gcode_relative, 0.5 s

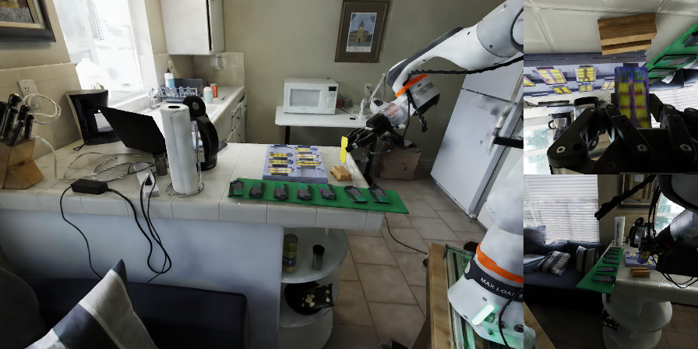R 475 -227 118, 57 60 -57, -64 75 15, 48. Camera 225 698 460, 50 -74 -45, -83 -56 1

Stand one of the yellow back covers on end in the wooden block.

G91 G1 X-0.6 Y-0.8 Z-8.5 A-0.1 B0.1 C0.1 S7.7
